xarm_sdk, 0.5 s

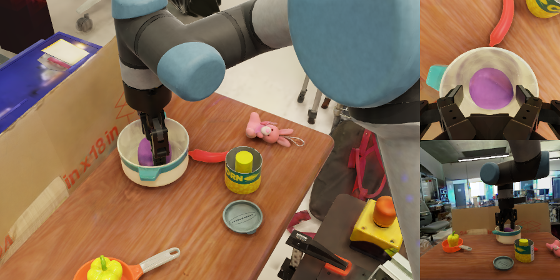R 642 -115 52, 0 0 -100, -78 63 0, 73. Camera 205 379 730, 38 -59 -72, -84 -54 0
arm.set_servo_cartesian([642.3, -115.1, 52.3, -180.0, 0.2, -128.9])
arm.set_gripper_position(734)

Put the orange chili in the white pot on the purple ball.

arm.set_servo_cartesian([642.5, -115.4, 82.4, -180.0, 0.2, -128.9])
arm.set_gripper_position(735)
